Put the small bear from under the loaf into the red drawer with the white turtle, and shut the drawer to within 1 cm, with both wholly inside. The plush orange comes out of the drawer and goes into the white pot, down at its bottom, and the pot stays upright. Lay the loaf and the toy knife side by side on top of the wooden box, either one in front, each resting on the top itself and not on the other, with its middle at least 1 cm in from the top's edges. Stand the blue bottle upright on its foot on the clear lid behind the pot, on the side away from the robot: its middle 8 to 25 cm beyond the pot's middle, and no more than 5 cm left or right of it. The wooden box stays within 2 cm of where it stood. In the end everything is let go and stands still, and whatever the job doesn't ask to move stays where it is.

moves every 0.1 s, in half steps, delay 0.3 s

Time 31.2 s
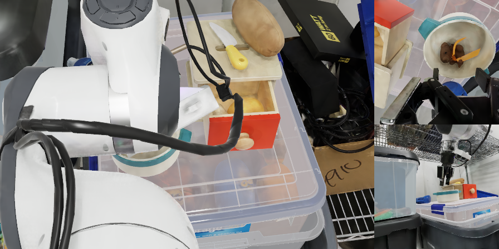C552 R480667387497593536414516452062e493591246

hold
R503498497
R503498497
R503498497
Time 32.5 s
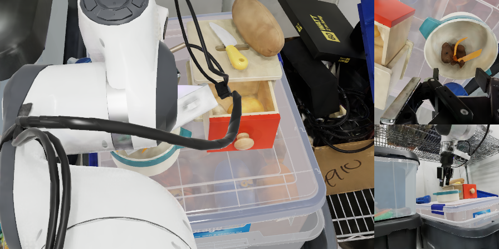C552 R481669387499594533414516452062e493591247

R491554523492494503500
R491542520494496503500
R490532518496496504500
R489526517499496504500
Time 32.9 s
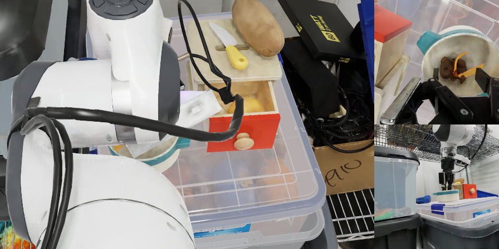C552 R482677386500597525414513450062e492594252

R490524516500496506500
R490524516500496506500
R491524517501496504500
R491524520501496504500
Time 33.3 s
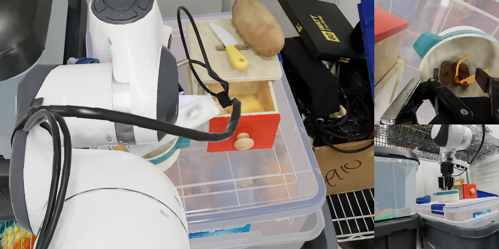C552 R482682387501598522414512450062e491595255

R491520520503496506500
R490514521504496504500
R491510520504496504500
R491508520504496504500
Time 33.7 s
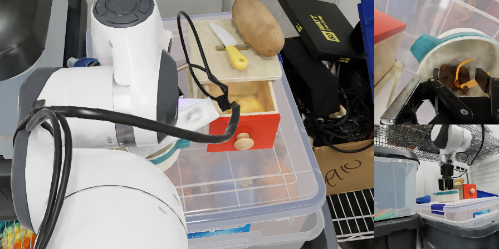C552 R482684387500598521414511449062e490596256

R490508518504496504500
R490510518504496504500
R491508517504496504500
R496506513
R499502507
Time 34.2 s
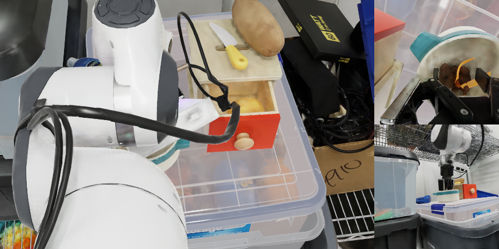C552 R482685387500598521415511449062e490596257

hold
hold
hold
hold
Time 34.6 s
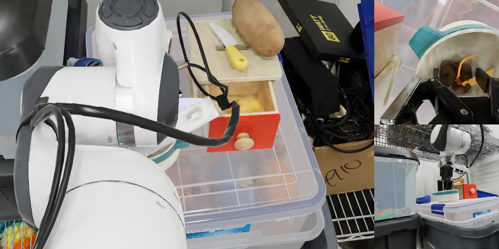C552 R481686389498597523415510448062e490597258

R500508500500500500493
R500514503500500500493
R500520503500500500494
R500518500
R499514499
R499512496
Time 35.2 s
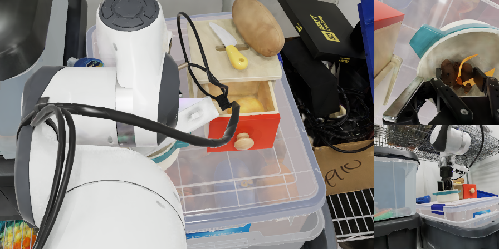C552 R481686390498597523415510448055e490597258

R499512496
R499512496
R499512496499500499487
R499512496499500499487
R497514494497500500489
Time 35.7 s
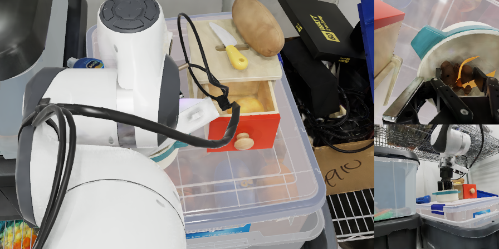C552 R481687390498597523415511448055e490598258

R494518489
R494518489
R494518489
R494518489
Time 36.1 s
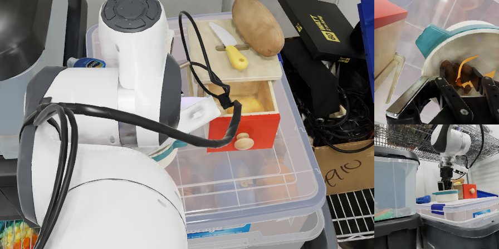C552 R482686391498597525415511448045e490597258

R494518489
R494518489
R494518489
R494518489
R494518489
R494518489
R494518489
R494518489
R494518489
R494518489
R493518490
R493518490
R493518490
R494518489
R494518489
R494518489
R497496483497500500500
R501476476500502500500
R499430473510506501500
R499384470520508503500
R511352452521516504500
R524342431518524504500
R544382408504530504500
R560430395490534504500
R562468398482530504500
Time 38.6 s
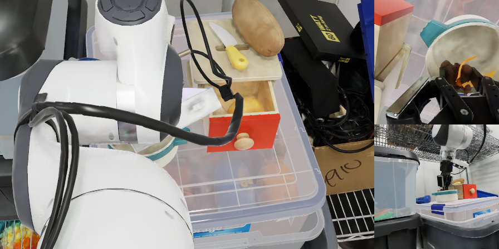C552 R482674391497595532413513452044e492594253

R567488402477532503500
R569492402475534503500
R565490410477532503500
R564504414477530503500
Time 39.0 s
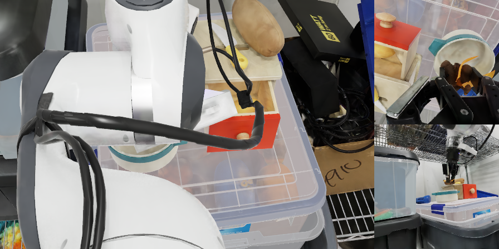C552 R488664381497595530407509464044e496589243

R562520415477530503500
R554526424480526500500
R537546441486518500500
R523554455489512500500
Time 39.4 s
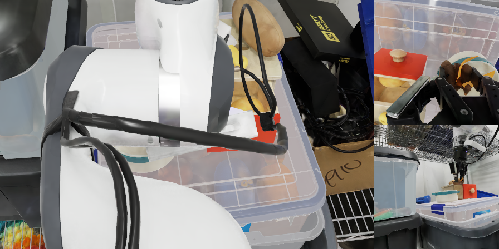C552 R496666372498598520403503476044e499588240

R513556465493510499500
R509538477497508500500
R509532486499508499500
R507526490500506500500
